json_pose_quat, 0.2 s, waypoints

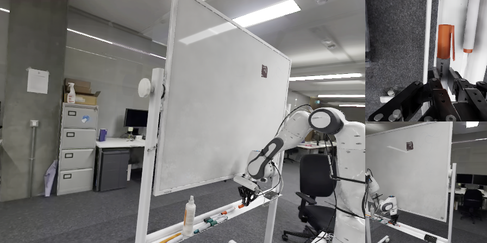R 489 -9 51, 9 1 -100, 99 7 9, 16. Camera -123 1055 577, 78 -63 -5, -62 -78 12
{"arm": {"position": [0.489, -0.009, 0.051], "rotation": [0.029, 0.682, 0.730, 0.036], "gripper": 0.016}}

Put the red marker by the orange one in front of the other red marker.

{"arm": {"position": [0.492, 0.047, 0.051], "rotation": [0.034, 0.685, 0.726, 0.039], "gripper": 0.000}}
